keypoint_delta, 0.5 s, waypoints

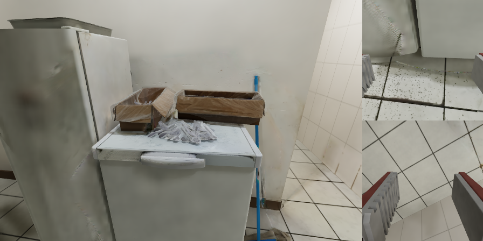R 883 353 218, 2 100 2, 63 -3 77, 36. L -383 744 455, 1 68 73, 100 3 -4, 70. Base. Head 0 21. Camera 384, 0 36 93, 100 1 0

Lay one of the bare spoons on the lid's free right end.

R499474502503499501497500494 L501474501500501499500500499
